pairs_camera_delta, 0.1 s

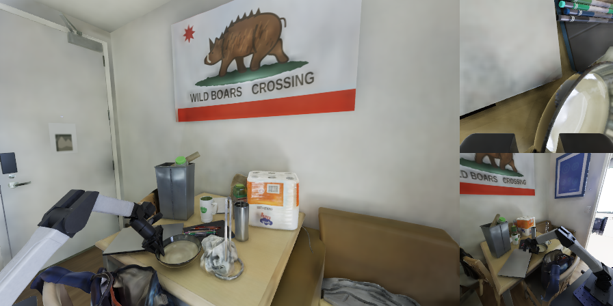R -303 449 807, 57 77 27, 81 -57 -9, 8. Camera 572, -1 -99 -12

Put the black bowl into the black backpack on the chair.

position x=-4 y=-22 z=+0 rotation rx=+1.1 ry=-0.6 rz=+0.7 grip=-8
